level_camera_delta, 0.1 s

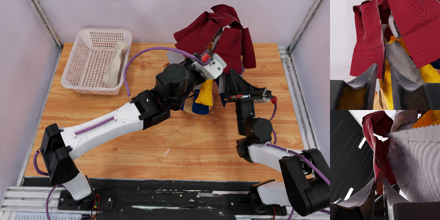R 193 626 485, -9 -50 86, -43 80 42, 12. L 82 587 511, 51 2 86, 70 56 -43, 21. Camera 962, -2 87 50, 100 2 0

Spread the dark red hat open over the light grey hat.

R501498499501500500499 L502499503500500500479
